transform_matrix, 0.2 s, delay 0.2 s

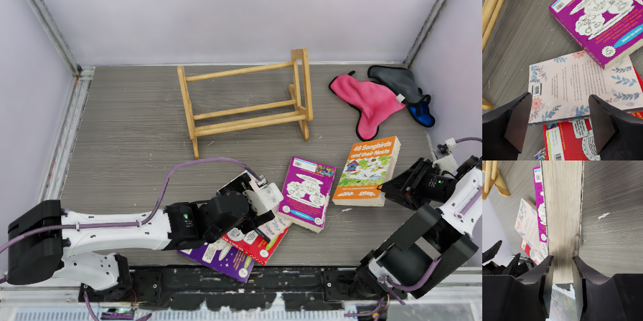R 193 -348 160, 56 51 -65, -32 -60 -74, 22. L 181 -26 141, 64 -60 -49, -77 -53 -35, 66. Camera -173 -11 966, 49 1 -87, -1 -100 -2
right matrix: 0.765 -0.320 0.559 0.193 -0.621 -0.596 0.509 -0.348 0.170 -0.737 -0.654 0.160; gripper: 0.022
left matrix: 0.048 -0.768 0.639 0.181 -0.600 -0.533 -0.596 -0.026 0.798 -0.354 -0.487 0.141; gripper: 0.066

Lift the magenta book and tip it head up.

right matrix: 0.907 -0.234 0.349 0.209 -0.288 -0.951 0.110 -0.437 0.307 -0.200 -0.931 0.155; gripper: 0.000
left matrix: -0.479 -0.622 0.619 0.143 -0.724 -0.118 -0.680 -0.130 0.497 -0.774 -0.394 0.106
